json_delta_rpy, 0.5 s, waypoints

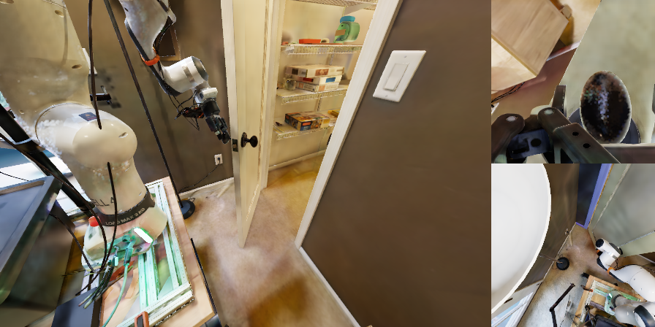R 190 -388 892, -60 -11 -80, 61 -70 -36, 61. Camera -419 -138 1221, 69 -41 -59, -52 -85 -1

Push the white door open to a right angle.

{"arm": {"position": {"x": -2.7, "y": 34.0, "z": 76.6}, "rotation": {"roll": 2.8, "pitch": -6.4, "yaw": 8.9}, "grip": 1.00}}
